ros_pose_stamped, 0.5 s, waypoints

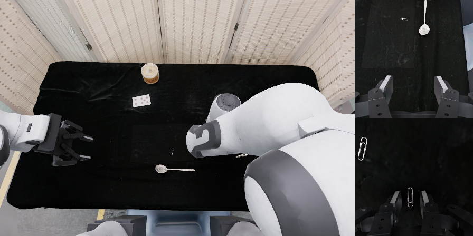R 403 -154 21, 0 0 -100, -92 -40 0, 24. L 295 290 240, 2 -53 -85, -100 -3 0, 51. Camera 128 -13 849, 41 1 -91, 0 -100 -1
right_pose: {position: {x: 0.4025, y: -0.1541, z: 0.0213}, orientation: {x: 0.836, y: -0.548, z: 0.000, w: 0.000}}
right_gripper: {position: 0.0245}
left_pose: {position: {x: 0.2952, y: 0.2898, z: 0.2396}, orientation: {x: 0.689, y: -0.670, z: 0.201, w: 0.192}}
left_gripper: {position: 0.0509}

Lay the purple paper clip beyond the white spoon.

right_pose: {position: {x: 0.4027, y: -0.1542, z: 0.0196}, orientation: {x: 0.836, y: -0.549, z: -0.001, w: -0.001}}
right_gripper: {position: 0.0247}
left_pose: {position: {x: 0.2953, y: 0.2898, z: 0.2397}, orientation: {x: 0.689, y: -0.670, z: 0.200, w: 0.192}}
left_gripper: {position: 0.0512}
